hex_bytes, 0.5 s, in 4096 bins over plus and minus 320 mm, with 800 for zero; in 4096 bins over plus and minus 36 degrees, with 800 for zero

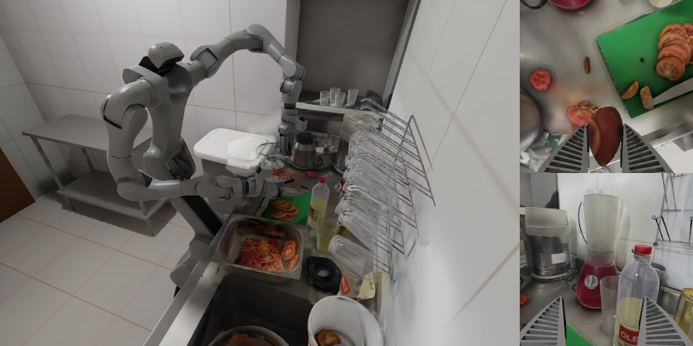R 165 678 887, 92 22 32, 34 -6 -94, 99. L 143 657 1163, 0 100 0, -67 0 -74, 43. Camera 878, 0 56 83, 100 0 0

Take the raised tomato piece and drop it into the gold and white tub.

8C030E73BBF18997DD2B7800800800800800800A7E
